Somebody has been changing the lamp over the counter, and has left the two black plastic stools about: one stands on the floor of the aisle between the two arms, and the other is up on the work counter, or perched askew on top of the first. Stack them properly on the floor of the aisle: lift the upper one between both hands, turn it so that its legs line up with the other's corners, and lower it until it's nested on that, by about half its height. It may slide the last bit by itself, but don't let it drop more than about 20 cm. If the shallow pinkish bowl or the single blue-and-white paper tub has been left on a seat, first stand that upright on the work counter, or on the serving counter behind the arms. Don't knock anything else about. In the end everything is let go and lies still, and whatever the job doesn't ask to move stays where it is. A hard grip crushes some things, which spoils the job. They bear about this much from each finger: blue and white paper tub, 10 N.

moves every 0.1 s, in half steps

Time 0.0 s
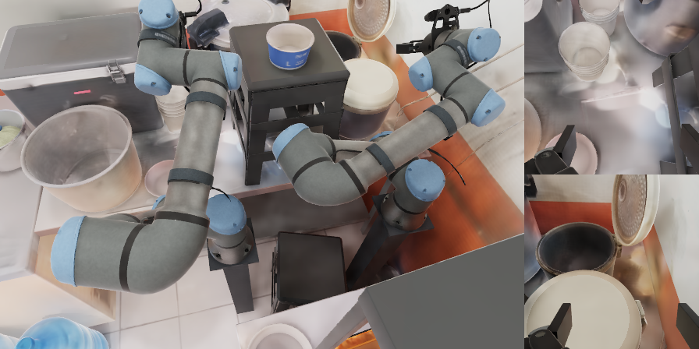C555 R615663487485555582598498520087 L439662451493588547598498519088

L510494502498500498460
L520488501497502495460
L548468504492504486460
L566454503491504482463
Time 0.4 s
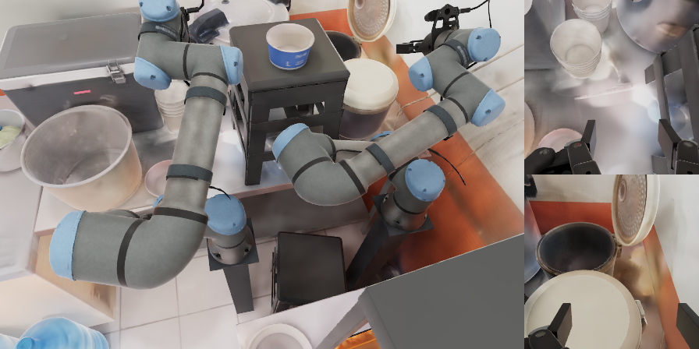C555 R615663487485555582598498520087 L444659452498590544598494518052

L596434507486504475478
L613426505482504473487
L625416505479504468500
L625416504479504468500
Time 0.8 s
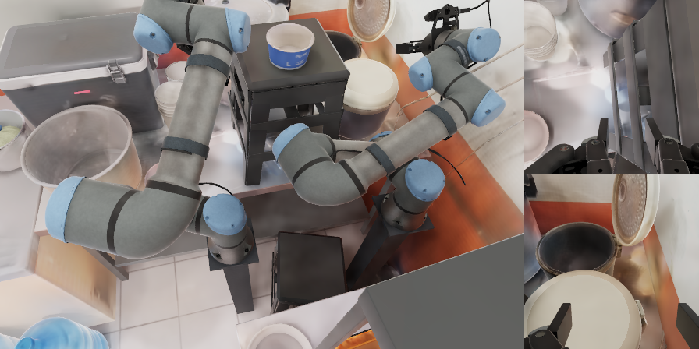C555 R615663487485555582598498520087 L464645452515593534596478517034

L626416502479504470500
L626416502479502470500
L626418500479500470500
L626420500477500470500
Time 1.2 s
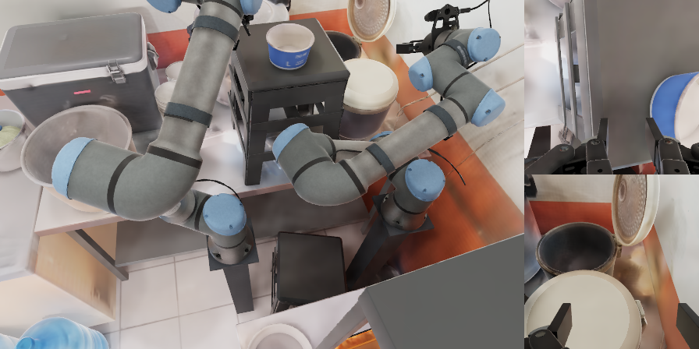C555 R615663487485555582598498520087 L487630453533592521591463520034

L612448499480500476500
L596474498481500478500
L555508497490498488500
L527520499495500493500
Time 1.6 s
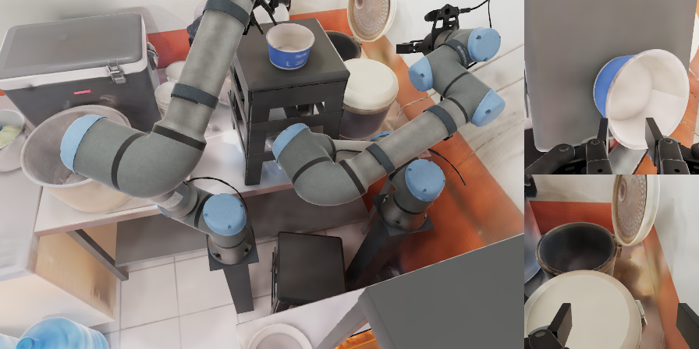C555 R615663487485555582598498520087 L502626452544589513586454524034

L504520499
L500508500
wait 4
L502506502
L501514504
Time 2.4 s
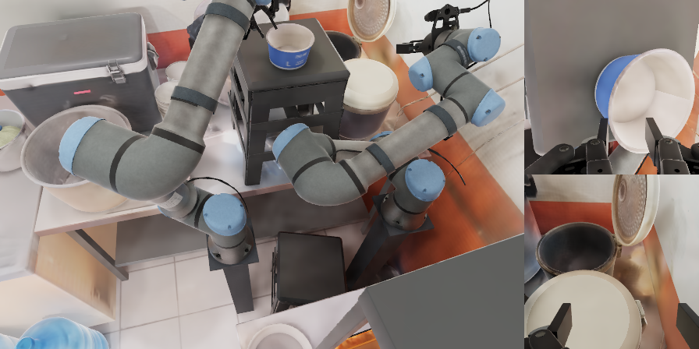C555 R615663487485555582598498520087 L502629453544589512586454524034

L505534509
L506546511500498502500
L508560510
L509562506
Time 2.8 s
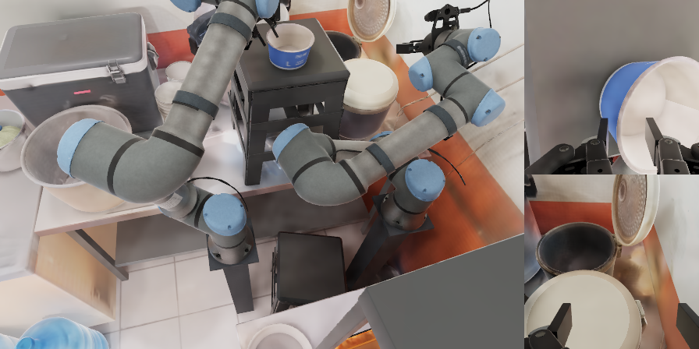C555 R615663487485555582598498520087 L503637454543589513586455525034

L510564502
L510560502
L508544501
L506530501
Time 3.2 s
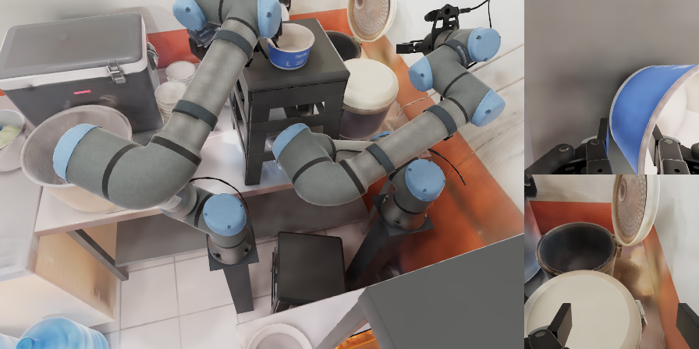C555 R615663487485555582598498520087 L505647455543589512586455525034

L504514501
L502508500
hold
hold
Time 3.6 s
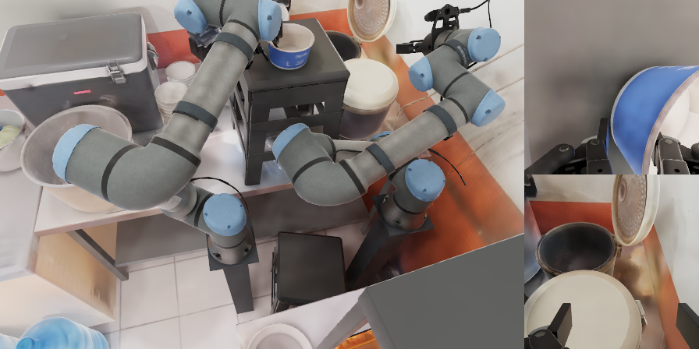C555 R615663487485555582598498520087 L505648455543589513586455525034

L500500500500500500473
L500500500500500500473
L500498500500500500473
L500498500500500500489
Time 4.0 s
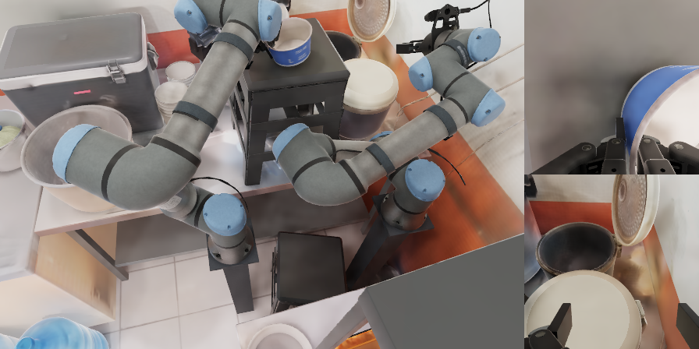C555 R615663487485555582598498520087 L505648455543589513586455525007

L500492500
L498486500
L487468502500496500500
L477454502500494500500
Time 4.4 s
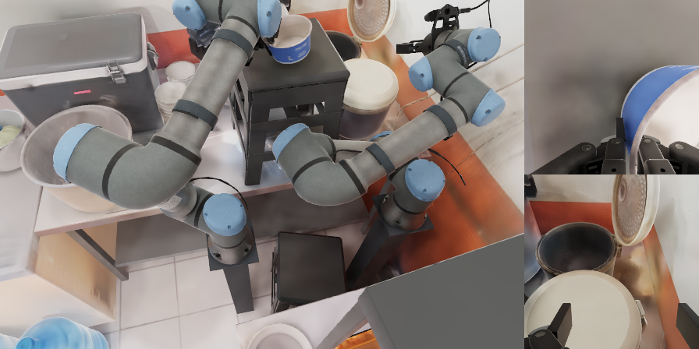C555 R615663487485555582598498520087 L504644455543589513586455526007

L445446503500484500500
L422450503500478500500
L388462501500468500500
L372472498500464500500
